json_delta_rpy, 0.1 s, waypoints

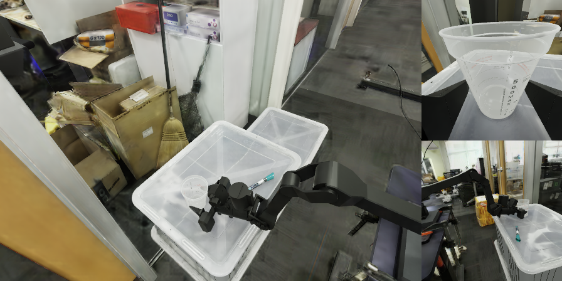R 605 106 43, 96 16 -25, 17 -99 0, 77. Camera 306 399 729, 44 -56 -70, -82 -57 -5

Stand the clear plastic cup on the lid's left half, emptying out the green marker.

{"arm": {"position": {"x": -0.6, "y": -0.1, "z": -1.9}, "rotation": {"roll": -0.5, "pitch": 0.2, "yaw": -0.2}, "grip": 0.86}}
